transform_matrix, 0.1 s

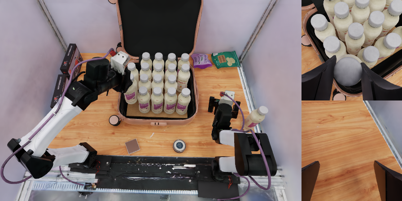R 339 -349 92, 92 -32 -24, -27 -94 20, 87. L 290 133 316, 77 -46 -45, -52 -86 0, 39. Camera -189 -25 961, 51 6 -86, 10 -100 -2
right matrix: 0.292 -0.270 0.917 0.339 0.122 -0.941 -0.316 -0.349 0.948 0.204 -0.242 0.092; gripper: 0.087
left matrix: 0.384 -0.517 0.765 0.290 -0.235 -0.856 -0.461 0.133 0.893 -0.003 -0.450 0.316; gripper: 0.039

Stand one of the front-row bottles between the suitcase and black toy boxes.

right matrix: 0.292 -0.270 0.918 0.339 0.122 -0.941 -0.316 -0.349 0.949 0.204 -0.242 0.092
left matrix: 0.438 -0.444 0.782 0.290 -0.216 -0.896 -0.387 0.164 0.873 0.001 -0.489 0.350; gripper: 0.024
